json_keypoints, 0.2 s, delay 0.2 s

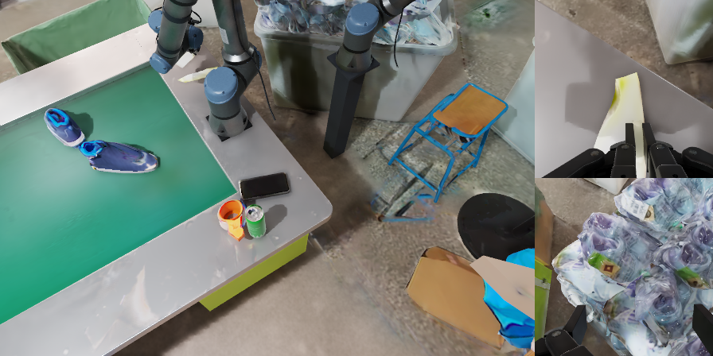R 372 -362 420, 49 2 -87, 1 -100 -1, 88. L 420 253 16, 30 -40 -87, -80 -60 0, 9. Camera -845 591 1106, 43 -22 -87, -52 -85 -4
{"right": {"points": [313.4, -363.8, 524.8, 371.6, -307.9, 421.0, 372.8, -415.5, 419.5]}, "left": {"points": [384.0, 301.4, 120.3, 408.7, 244.8, 16.4, 431.8, 262.1, 16.5]}}

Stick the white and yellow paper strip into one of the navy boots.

{"left": {"points": [385.8, 295.5, 163.8, 416.6, 243.0, 59.9, 432.1, 255.9, 59.9]}}
